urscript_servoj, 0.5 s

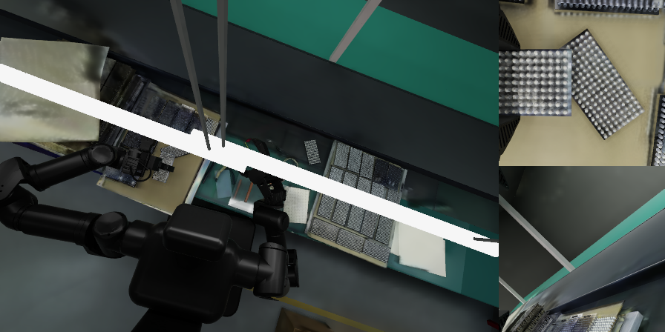R joints 16 -22 7 -149 -151 -20 -39, 420 -53 265, 72 68 -14, -56 44 -71, 108. L joints 118 85 105 -139 145 41 59, 268 265 96, 10 -10 -99, -5 -99 9, 68. Camera 131 -57 1177, 22 -5 -97, 24 -96 11
servoj([0.2821, -0.3840, 0.1293, -2.5924, -2.6277, -0.3573, -0.6782]) # right
rq_move(0) # right
servoj([2.0572, 1.4829, 1.8262, -2.4198, 2.5366, 0.7107, 1.0367]) # left
rq_move(95) # left

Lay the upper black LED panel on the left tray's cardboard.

servoj([2.0592, 1.3571, 1.7944, -2.4296, 2.4961, 0.9066, 1.0238]) # left
rq_move(132) # left
